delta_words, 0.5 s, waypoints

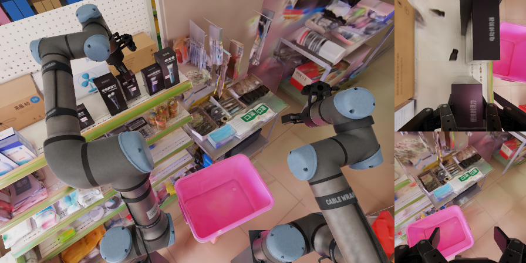R 366 658 502, -1 87 49, 100 1 2, 88. L -315 673 757, 14 99 10, 60 0 -80, 44. Camera 788, 0 82 57, 100 1 0

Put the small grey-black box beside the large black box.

L left 14 down 9 near 28 tipaway 0 close 40
